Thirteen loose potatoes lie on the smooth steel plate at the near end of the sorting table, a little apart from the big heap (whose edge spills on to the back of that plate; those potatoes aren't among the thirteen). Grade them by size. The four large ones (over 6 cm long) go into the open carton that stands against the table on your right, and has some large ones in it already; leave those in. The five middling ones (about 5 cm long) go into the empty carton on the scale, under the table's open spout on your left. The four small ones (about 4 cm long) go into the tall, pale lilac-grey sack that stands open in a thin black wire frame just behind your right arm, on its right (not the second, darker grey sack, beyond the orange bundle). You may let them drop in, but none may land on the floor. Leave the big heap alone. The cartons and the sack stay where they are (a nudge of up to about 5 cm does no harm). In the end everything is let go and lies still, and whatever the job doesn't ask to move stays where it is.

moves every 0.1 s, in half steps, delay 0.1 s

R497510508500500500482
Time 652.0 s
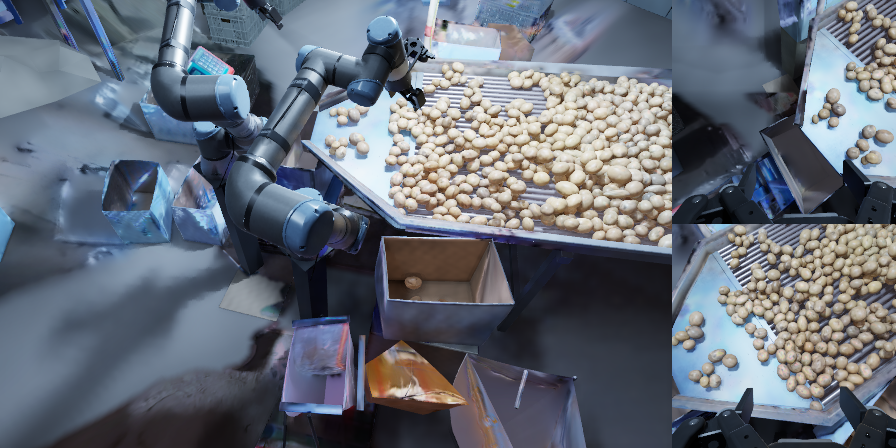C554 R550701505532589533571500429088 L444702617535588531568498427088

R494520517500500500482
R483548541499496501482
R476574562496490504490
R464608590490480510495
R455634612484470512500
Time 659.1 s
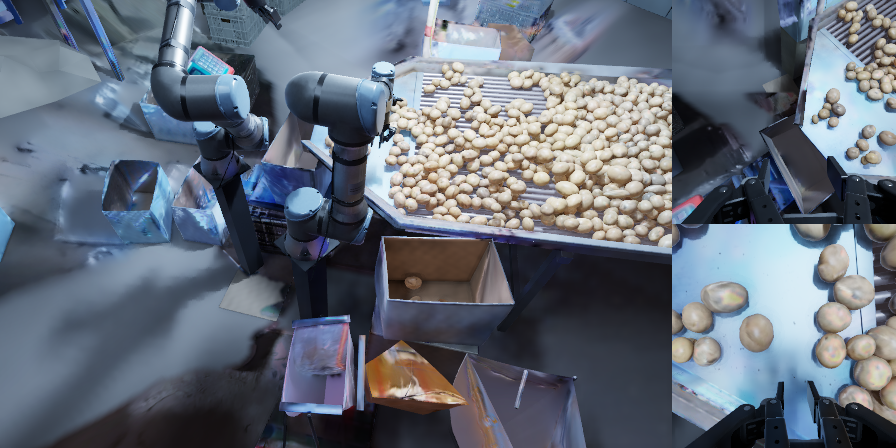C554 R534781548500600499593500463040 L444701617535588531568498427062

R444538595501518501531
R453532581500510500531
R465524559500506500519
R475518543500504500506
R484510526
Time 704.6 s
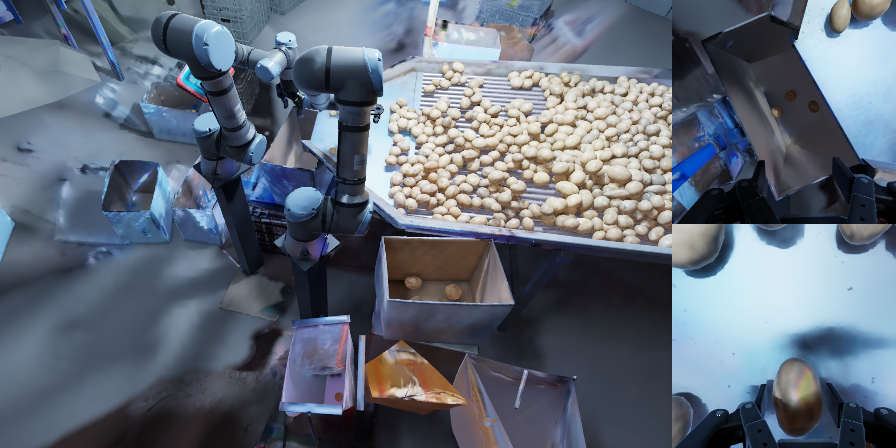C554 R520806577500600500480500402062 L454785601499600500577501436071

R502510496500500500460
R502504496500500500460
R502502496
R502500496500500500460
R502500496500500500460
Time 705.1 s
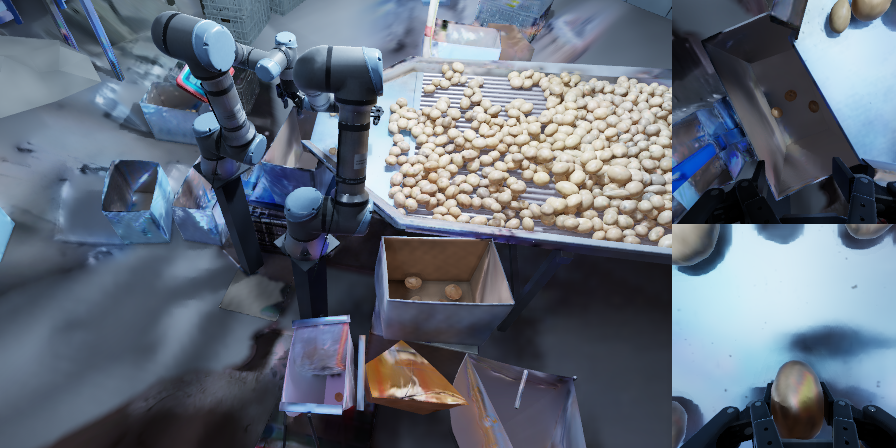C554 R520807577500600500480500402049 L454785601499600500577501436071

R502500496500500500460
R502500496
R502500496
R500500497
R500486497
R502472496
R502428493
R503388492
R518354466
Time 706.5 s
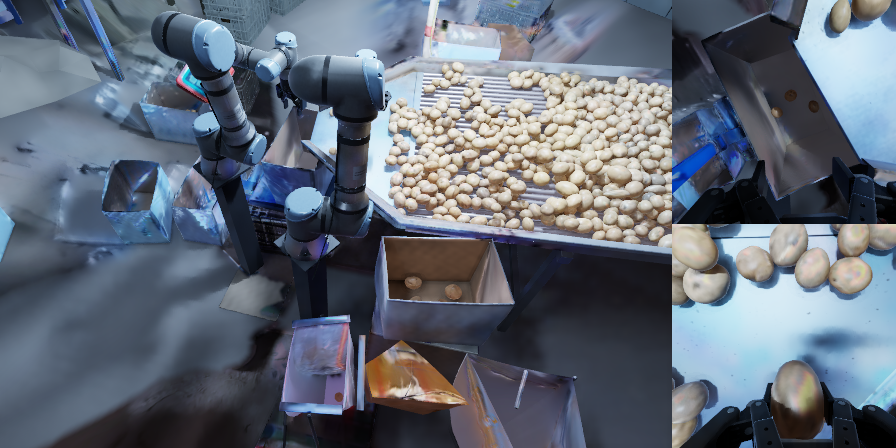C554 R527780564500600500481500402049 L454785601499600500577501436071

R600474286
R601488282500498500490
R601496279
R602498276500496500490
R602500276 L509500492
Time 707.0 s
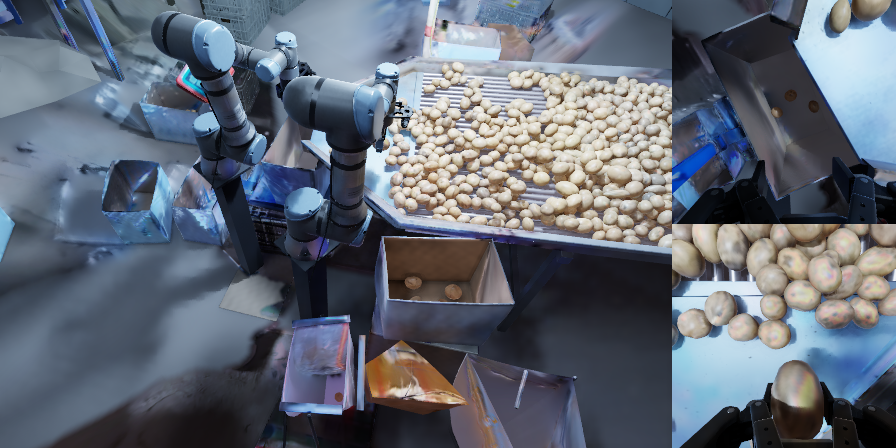C554 R543777532500600500482500402049 L454785601499600500577501436071

R602500276 L520500484
R602500276499496501490 L549502459500514500500
R600502277 L575504437499528501500
R600502277 L597506416499554501500
R599502276 L613508404500576500500
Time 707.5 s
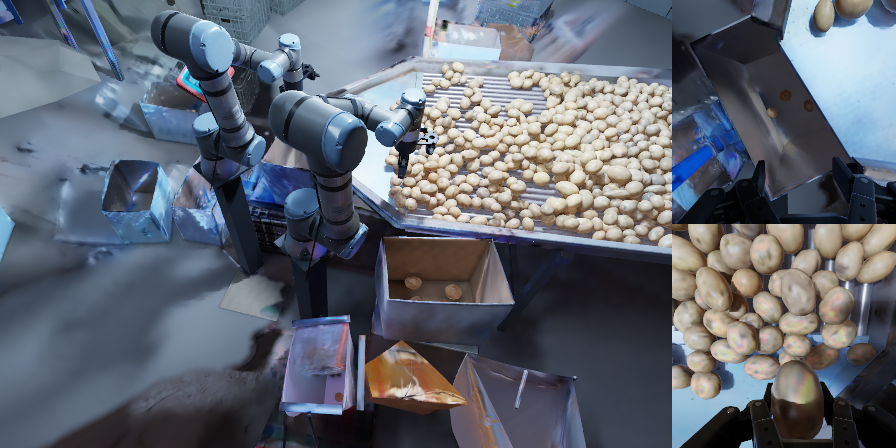C554 R560777496500600500484499401049 L462786594499600500570501429071

R599500276500498500490 L618508398500594500500
R599500276 L617508397500604500500
R600502277500496500490 L618508395500610500500
R601502279 L618508395500612500500
R597510286 L621508393500608500500
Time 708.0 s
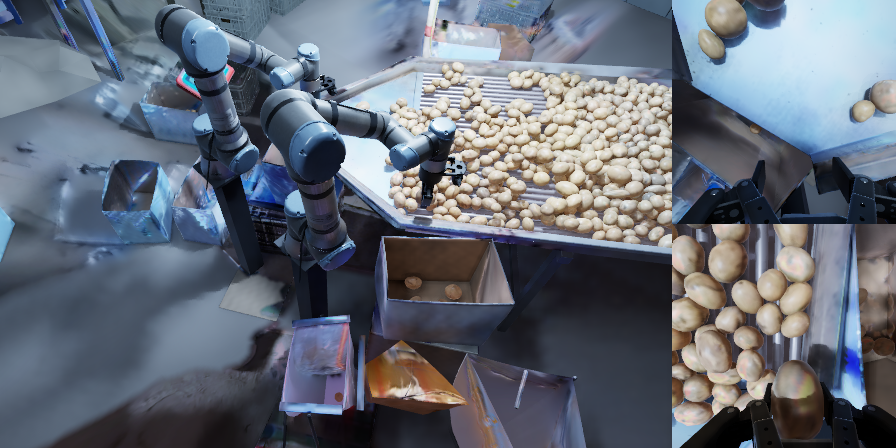C554 R574777466500600499485499401049 L478787581499600500530501404071

R594516294 L627508390500604500500
R581526318 L618506395500578500500
R572532340 L610506404500554500500
R554536374 L590506420500532500500
R542536402 L572506437500518500500
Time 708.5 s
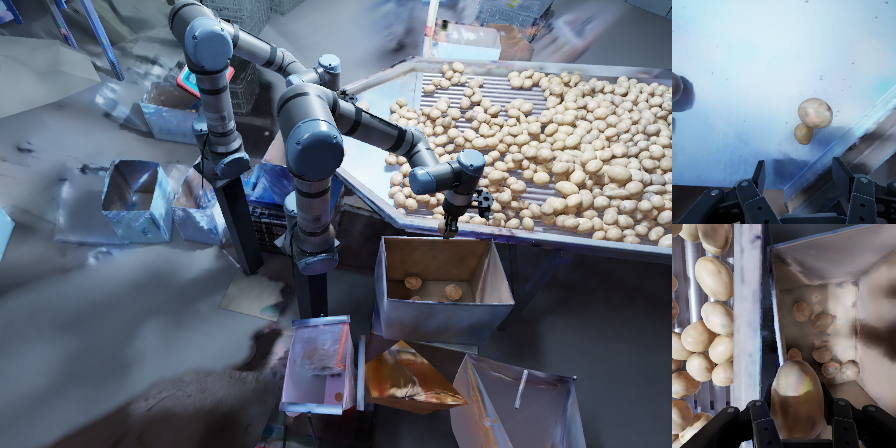C554 R587781439500600500486499401049 L496788566499600501487501401071

R529530431 L552504453500508500500
R520524451 L536504468
R512516469 L522502479
R508510482 L513502488
R503504489 L506502492
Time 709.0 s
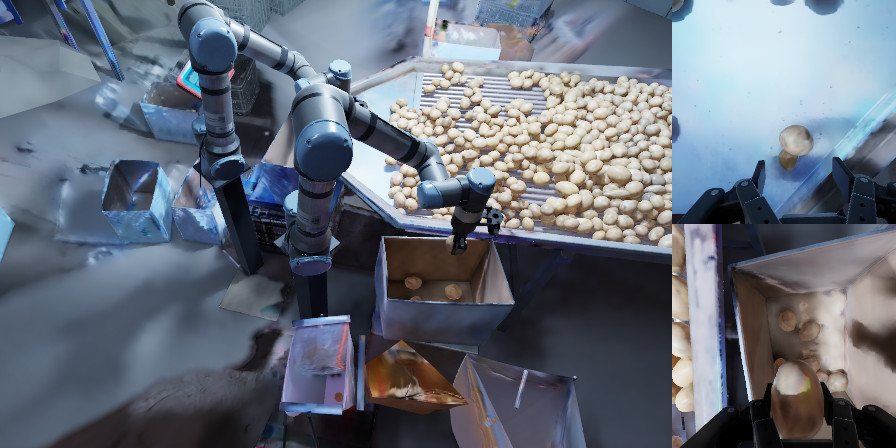C554 R591784431500600500486499401049 L502788560500600501484501401071

R502502493 L503502494
L502502496
hold
hold
hold
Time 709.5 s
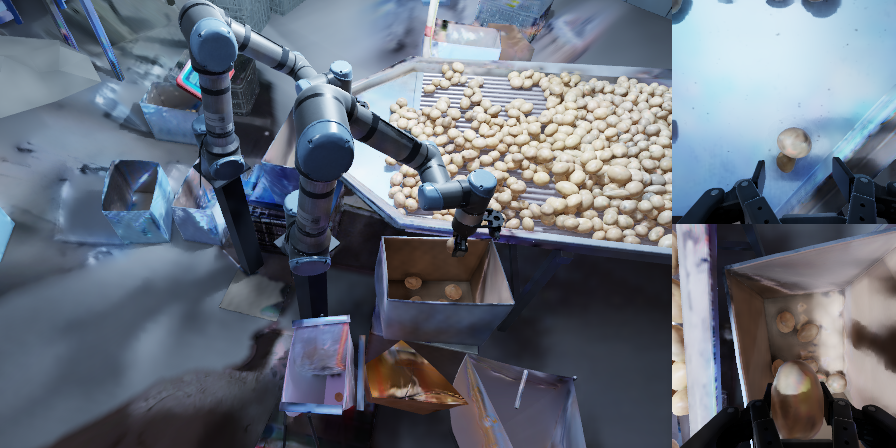C554 R591785429500600499486499401049 L503788560499600501484501401071

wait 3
R500498503500500500526 L501512501
R499498501500500500526 L501524501
R500498503500500500526 L503540503
R499500501500500500526 L501554501
R500500500500500500522 L500564503
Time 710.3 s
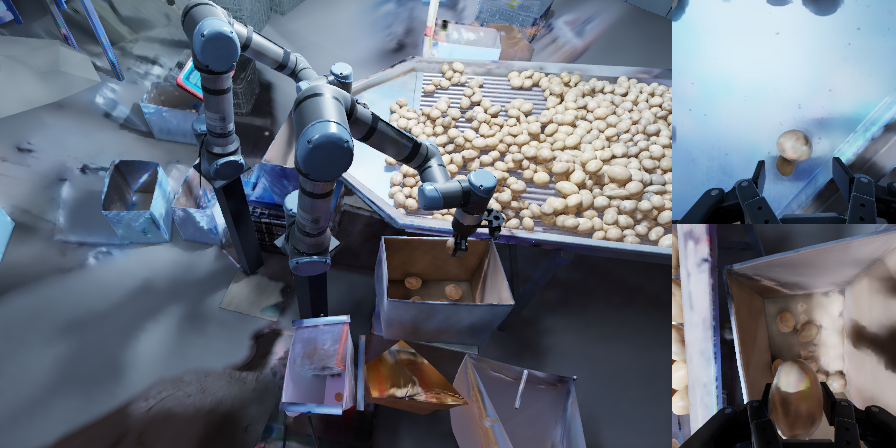C554 R591784430500600499486499401071 L503792560500600501484501401071

R500500500500500500507 L500568503
L499570501
L499572501
L499566501
L499562501
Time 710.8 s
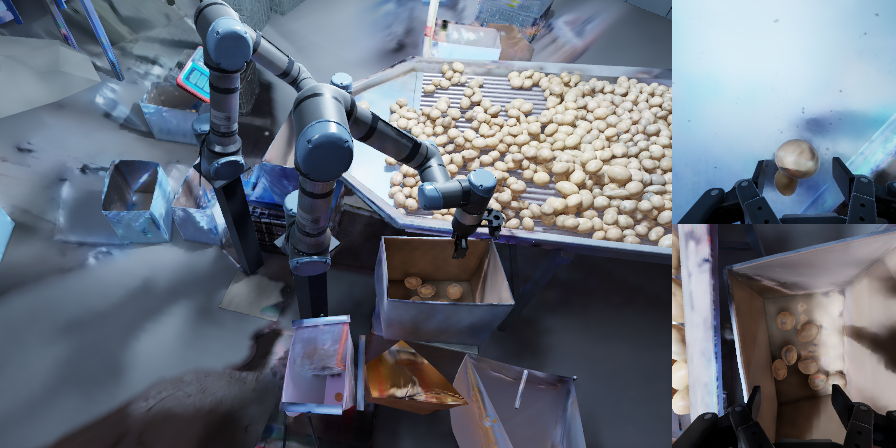C554 R591784430500600499486499401075 L503802560500600501484501401071

L499550501
L499538501
L499522501500500500460
L499510501500500500460
L499504501500500500460
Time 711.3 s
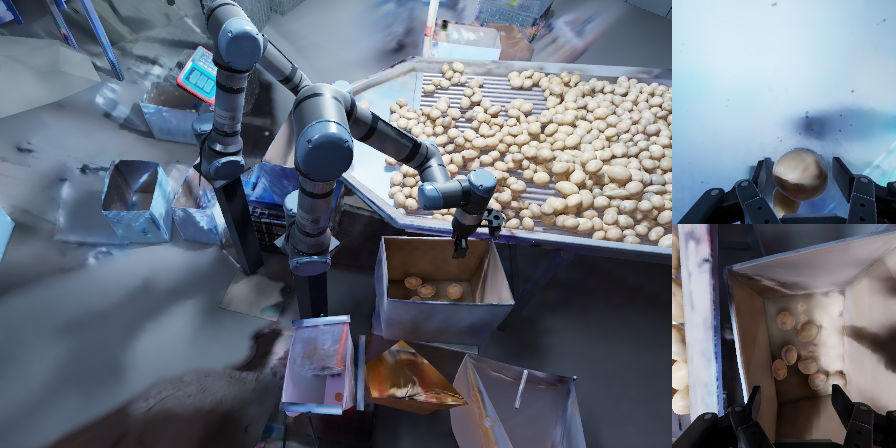C554 R591784430500600499486499401075 L503808560500600501484501401071

hold
L499500501500500500460
L499500501500500500460
L499500501500500500460
R495496513 L499488501500500500460
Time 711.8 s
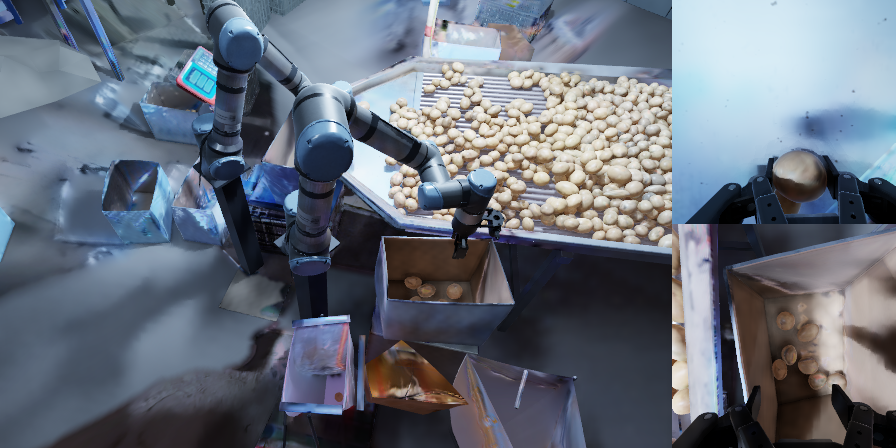C554 R591784430500600499486499401075 L503808560500600501483501401051

R492490524 L499474501
R480478560500498500500 L491440505
R471466594500494500500 L486408511
R456460636500490500500 L457400536
R445458671500488500500 L431402558
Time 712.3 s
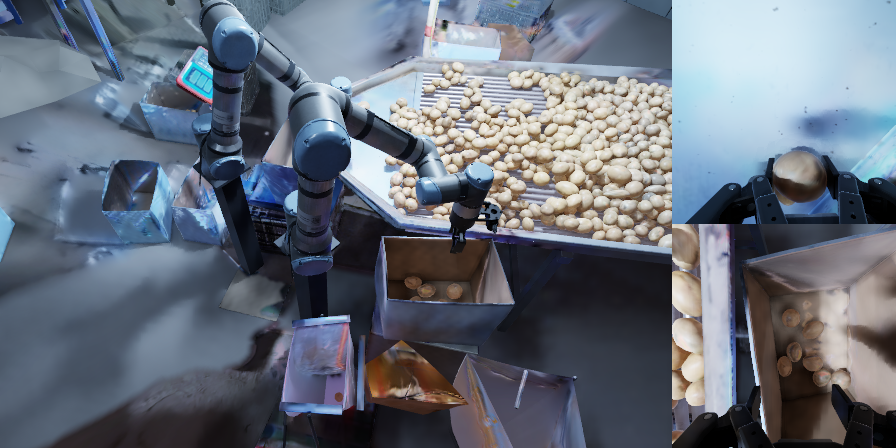C554 R589782438500600499487499401075 L502800561499600500483500401051

R435466695500484500500 L393428588
R430474711500482500500 L363454609
R427484716500478500500 L344478624
R425492720500476500500 L333494632
R424496722500474500500 L337508628
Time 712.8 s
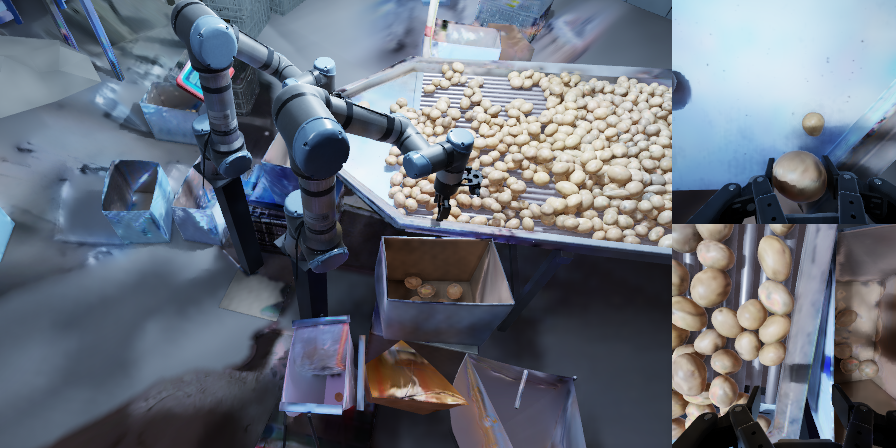C554 R578777472500600499498499400075 L481792578499600501484500401051

R425498723500474500500 L343518622
R425498723500472500500 L363526606
R424500725500470500500 L382532591
R425500726500470500500 L409534570
R425500726500470500500 L431532555
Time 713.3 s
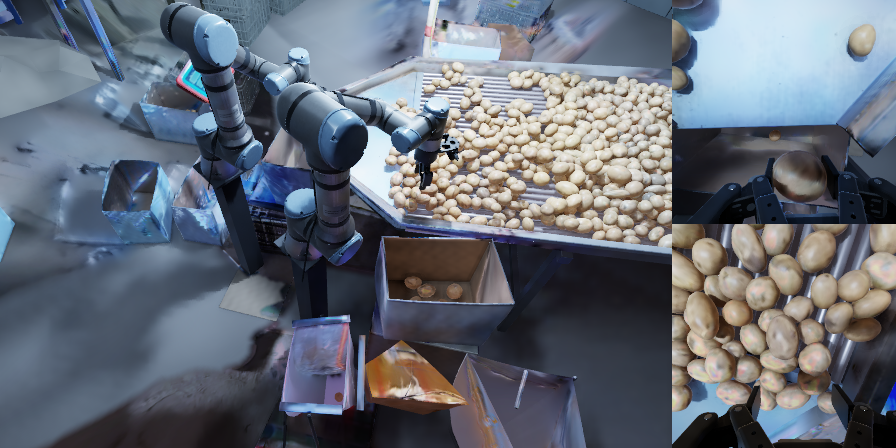C554 R569777502500600499511499401075 L462796593499600500484500401051

R425500726500470500500 L451526538
R425500726500468500500 L467522526
R424500725500468500500 L480514516500500500526
R424500725500468500500 L488508508500500500526
R422500726500468500500 L494504506500500500526
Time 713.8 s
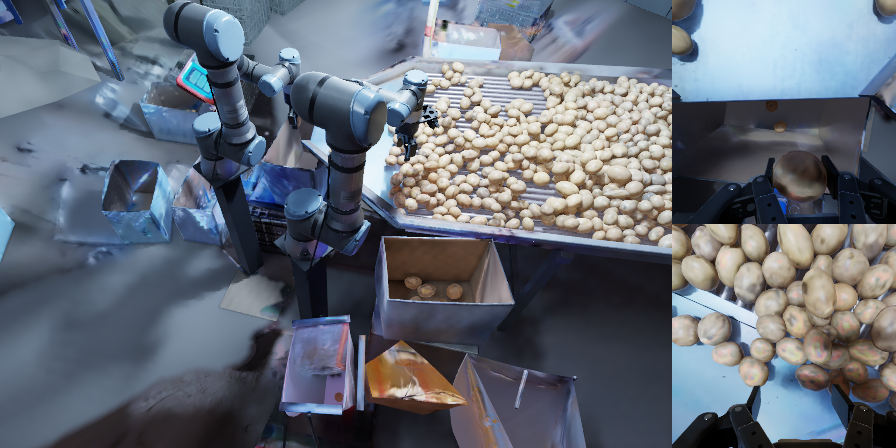C554 R558777536500600499527499404075 L456799598499600501484500401051

R424500727501470501500 L497502503500500500526
R424500727501470501500 L496486507500500500523
R424500727501472501500 L493474513500500500505
R424500725500474500500 L482434534
R424500725500474500500 L473398556
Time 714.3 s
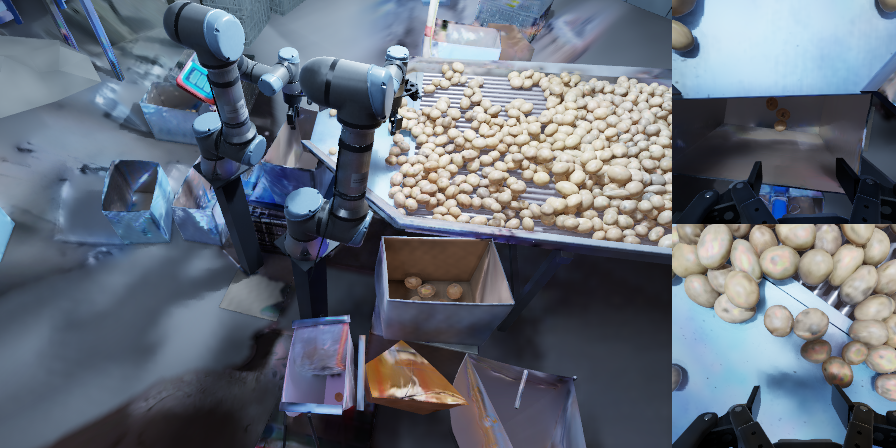C554 R546777573500600500543500410075 L455796599499600500483500401077

R424504725500476500500 L455382592
R424508725500478500500 L442376622
R428518715500480500500 L435400634
R432526703500482500500 L432426637
R439534677500488500500 L439454619
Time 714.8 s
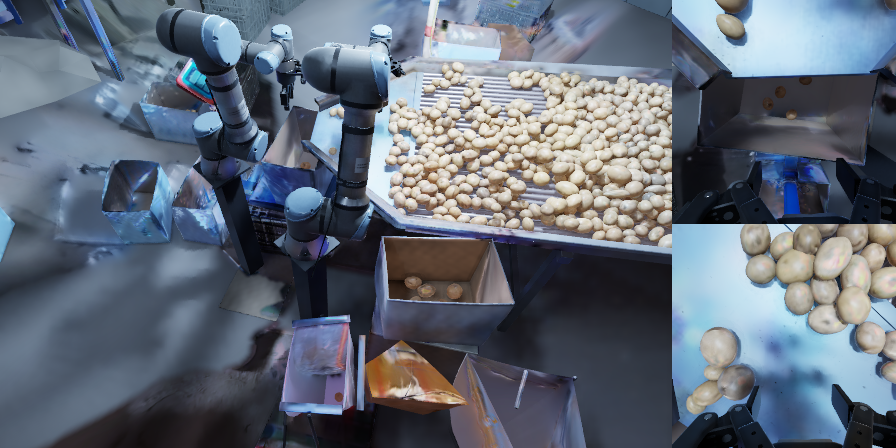C554 R536778603500600499552500415075 L448781615499600501483500401077

R447540653500492500500 L448474599
R459540619 L461486573
R468538591 L472492552
R477530563 L484496532
R485524545 L491496520
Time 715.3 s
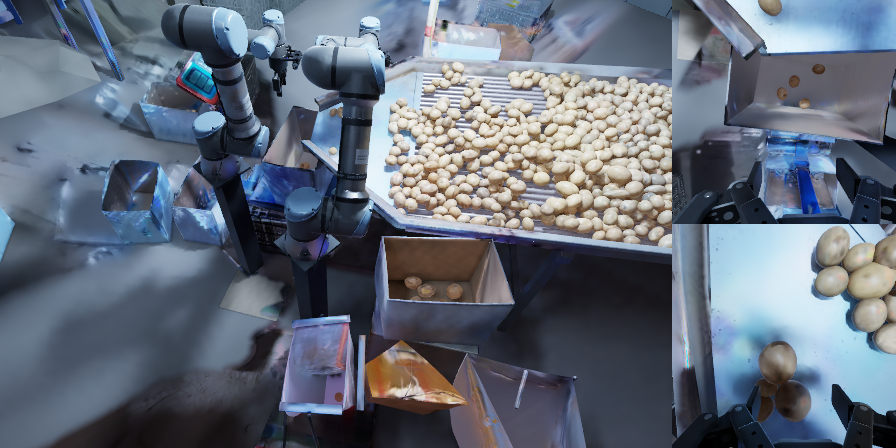C554 R530784623500600499555500417075 L441778627499600501483500401077

R489516527 L496498510
R494510517 L498498504
R496504510
R497502506
R497502503
